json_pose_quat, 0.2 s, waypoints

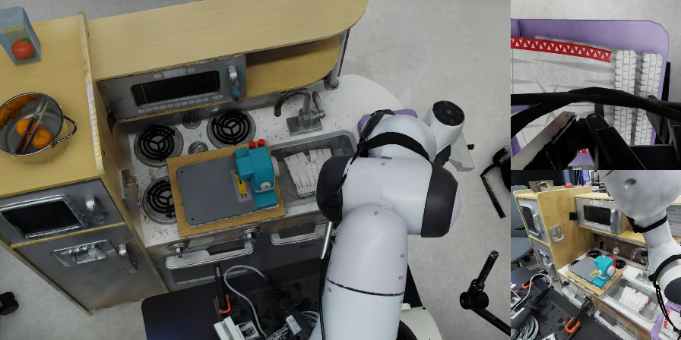R 521 -376 41, -1 1 -100, -100 2 1, 42. Camera -21 131 1462, 41 -8 -91, -19 -98 0
{"arm": {"position": [0.521, -0.376, 0.041], "rotation": [0.000, 0.700, -0.714, -0.006], "gripper": 0.042}}

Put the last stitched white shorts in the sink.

{"arm": {"position": [0.523, -0.377, 0.040], "rotation": [-0.001, 0.702, -0.712, -0.002]}}
